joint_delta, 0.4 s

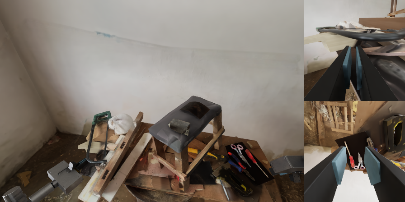R joints 124 -55 72 88 42 -94 12, 421 -568 129, 28 7 -96, -4 100 6, 30. L joints -100 -85 74 -51 -104 51 121, 532 367 25, 83 -53 -16, -54 -84 -3, 6. Torso joints 201. Base. Camera 64 2 756, 82 -1 -57, 0 -100 1

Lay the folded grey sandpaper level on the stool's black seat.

R500500500500500500500501 L532508500453502502475501
